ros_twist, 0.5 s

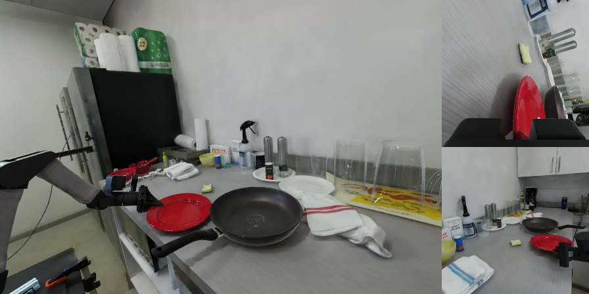R 484 61 31, 91 -28 -31, 16 -46 87, 5. Camera 216 -648 406, 66 72 -21, 71 -69 -11

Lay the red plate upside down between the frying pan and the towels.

twist: {linear: {x: -0.012, y: 0.015, z: 0.187}, angular: {x: 0.66, y: 0.12, z: -0.29}}
gripper: {position: 0.000}
